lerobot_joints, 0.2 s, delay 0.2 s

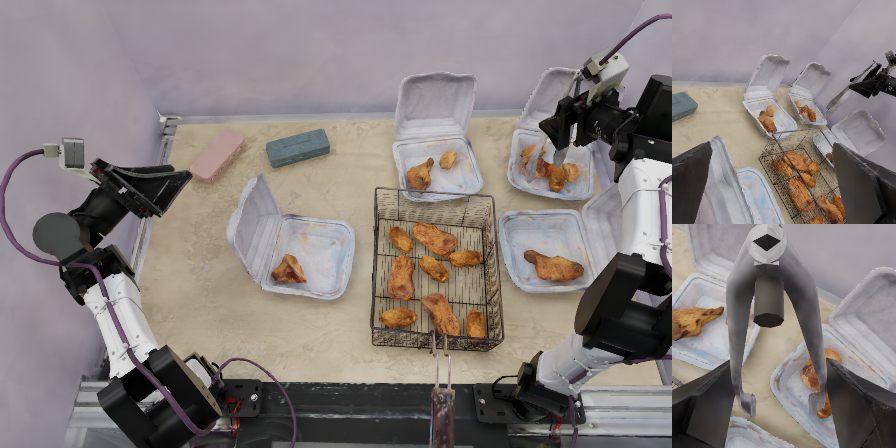R joints -21 93 86 -19 -44 -24, 467 -362 302, 84 43 -33, 48 -87 9, 64. L joints 39 61 43 46 74 -63, 292 317 376, 80 -59 13, -54 -62 57, 87. Camera -157 3 986, 50 6 -87, 3 -100 -5
{"right_j1.pos": -20.8, "right_j2.pos": 93.2, "right_j3.pos": 85.9, "right_j4.pos": -18.9, "right_j5.pos": -44.2, "right_j6.pos": -24.3, "right_grip.pos": 73, "left_j1.pos": 39.0, "left_j2.pos": 60.7, "left_j3.pos": 43.3, "left_j4.pos": 45.8, "left_j5.pos": 73.9, "left_j6.pos": -62.5, "left_grip.pos": 98}

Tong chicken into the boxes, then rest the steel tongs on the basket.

{"right_j1.pos": -15.8, "right_j2.pos": 85.5, "right_j3.pos": 82.5, "right_j4.pos": -22.5, "right_j5.pos": -49.0, "right_j6.pos": -23.7, "right_grip.pos": 69, "left_j1.pos": 39.0, "left_j2.pos": 60.7, "left_j3.pos": 43.3, "left_j4.pos": 45.8, "left_j5.pos": 73.9, "left_j6.pos": -62.5, "left_grip.pos": 100}
